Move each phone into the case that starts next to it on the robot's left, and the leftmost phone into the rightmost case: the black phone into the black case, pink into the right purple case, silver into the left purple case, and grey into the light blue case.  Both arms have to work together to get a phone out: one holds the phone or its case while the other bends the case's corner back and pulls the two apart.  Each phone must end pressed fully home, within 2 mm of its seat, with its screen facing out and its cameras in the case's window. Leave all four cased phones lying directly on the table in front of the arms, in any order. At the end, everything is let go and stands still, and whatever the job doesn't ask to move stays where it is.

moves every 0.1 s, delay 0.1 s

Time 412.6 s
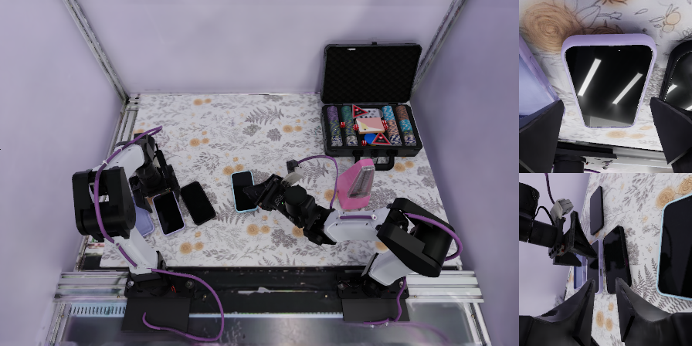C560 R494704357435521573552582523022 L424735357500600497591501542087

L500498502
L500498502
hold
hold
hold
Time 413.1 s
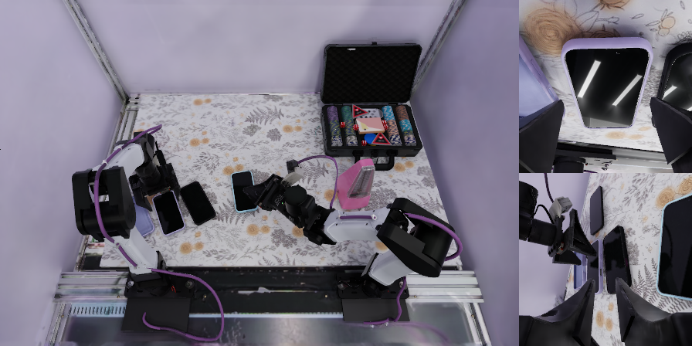C560 R494704357435521573552582523022 L423734358500600498591500542087

hold
L501504498500499499500
L502508497500499497500
L502510498
L502511498
L503515496
L504517495
L504520493
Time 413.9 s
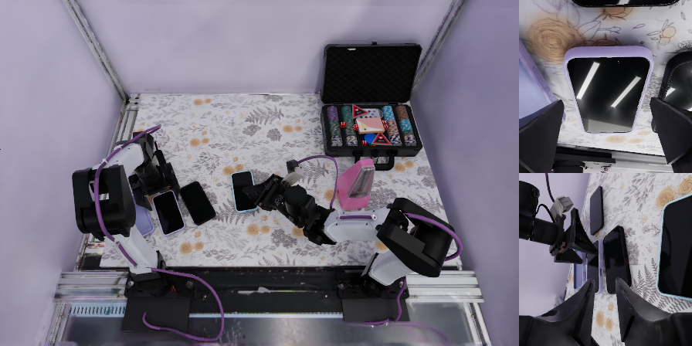C560 R494704357435521573552582523022 L423736359500600500590500543087

L505522489498500498500
L505519489497500497500
L505514490498500498500
L504509493
L504508492
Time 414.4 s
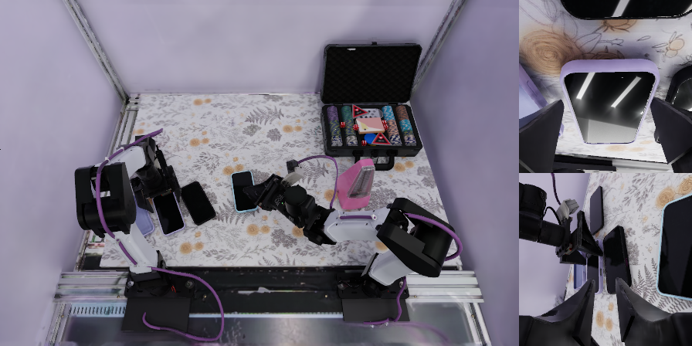C560 R494704357435521573552582523022 L423740359500600499590500543087

L504507491498500498500
L505507490498500498500
L505506491498500498500
L504503495
L502501499
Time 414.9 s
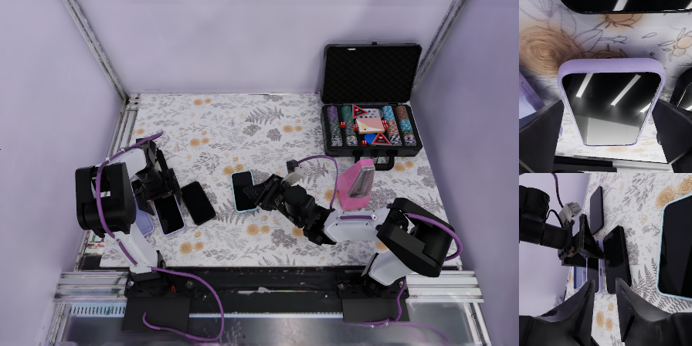C560 R494704357435521573552582523022 L423741357501600498590500543087

L501501499
L501501499
L501501499
L501501499
L501501498
L501501499
L501501499
L501501499
L501501499
L501501499499500499460
L501501499499500499460
L501501499500500499460
L501501499500500499460
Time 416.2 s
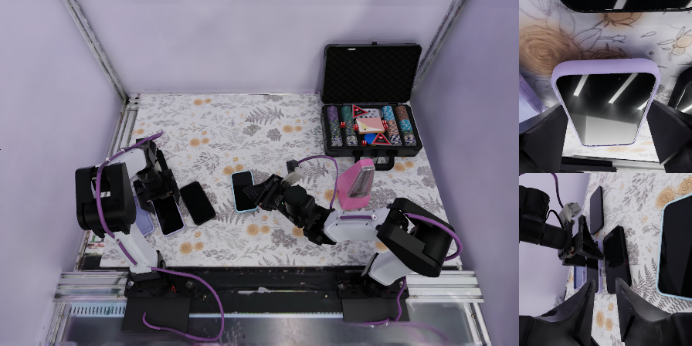C560 R494704357435521573552582523022 L423741357502600498590499543075

L501501499500500499460
L501501499500500499460
L502489499
L502478499
L517463509502505497490
L532449520506509494490
L554441539511515491490
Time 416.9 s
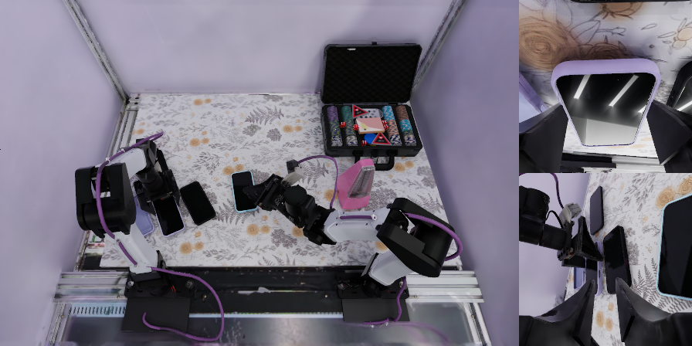C560 R494704357435521573552582523022 L426738356504600496591498541075

L571441551516519488490
L580445552516521485490
L583450549514520484490
L582455548512520484490
L583458548511521484490
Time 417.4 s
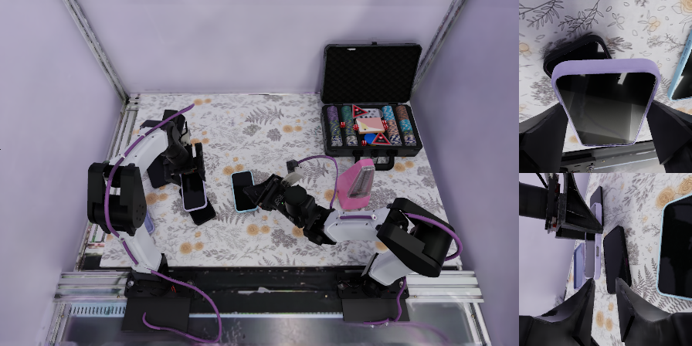C560 R494704357435521573552582523022 L454722376520597512597479511075

L581458547512521484490
L580456547513521484490
R503495509500500500478 L572458541512520485490
R507490518499501501478 L565459536512519486490
R510485531498500502487 L553465527510516489490
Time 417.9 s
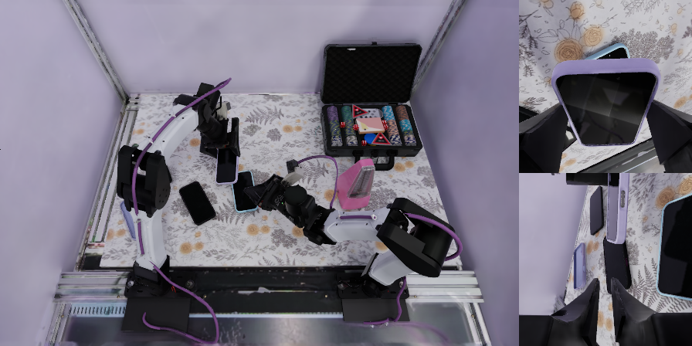C560 R495704359435522573553582522000 L482712395539590518592463484075

R510478542498500503500 L543468520508514491490
R499482541499498503500 L534471514507512492490
R489493533499496502500 L529473511506510493490
R483506519499495500500 L521476505505507494490
R484507511499495500500 L516478502504506495490
